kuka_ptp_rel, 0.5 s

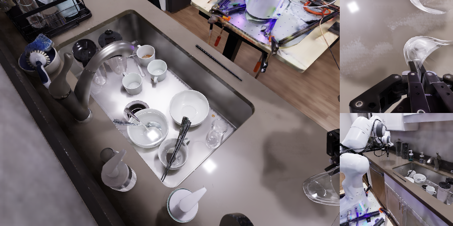R joints 34 45 11 -76 -6 130 71, 572 535 98, 7 16 -98, 42 89 18, 7. Camera 903 339 536, -31 -34 -89, -74 67 0

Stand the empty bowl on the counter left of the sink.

PTP_REL {A1 -0.02, A2 -0.62, A3 0.04, A4 -0.38, A5 -0.01, A6 -0.42, A7 0.06}
GRIP(33.6)
